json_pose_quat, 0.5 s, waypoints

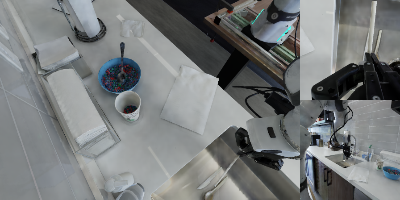R 566 322 250, 5 1 -100, -15 99 0, 4. Camera 837 218 739, -24 -37 -90, -83 55 0
{"arm": {"position": [0.566, 0.322, 0.250], "rotation": [0.026, -0.074, 0.997, 0.004], "gripper": 0.004}}

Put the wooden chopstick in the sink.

{"arm": {"position": [0.598, 0.381, 0.232], "rotation": [0.023, -0.029, 0.999, 0.000], "gripper": 0.000}}
